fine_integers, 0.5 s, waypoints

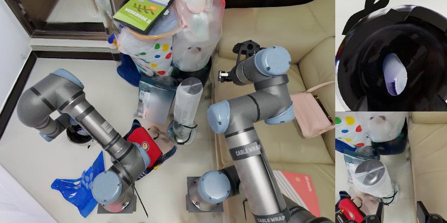R 363 -268 853, 49 3 -87, -6 -100 -7, 48. L 479 572 203, 0 0 -100, -100 -8 0, 87. Camera -139 -8 1492, 49 -2 -87, -1 -100 2
36289,-26790,85285,-29859,1132,-7792,4762,47935,57212,20273,23046,-21319,-74,8710

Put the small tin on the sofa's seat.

33958,-27137,85646,-28603,3612,-7789,12,48049,57853,16793,23039,-21350,-57,8709
